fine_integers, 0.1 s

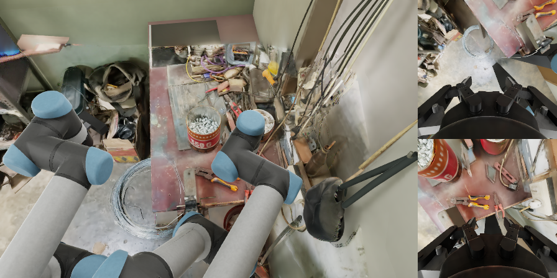R 289 -273 205, -1 -1 -100, -40 -92 1, 69. L 322 211 303, -4 0 -100, -66 -75 3, 85. Camera -108 -106 1098, 51 -6 -86, -12 -99 0
28917,-27272,20452,30644,-6325,-164,6875,32243,21079,30277,29254,-11052,-622,8494

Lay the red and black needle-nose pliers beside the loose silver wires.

27185,-30673,14390,31205,-3285,-169,6227,32234,21083,30264,29254,-11052,-628,8494
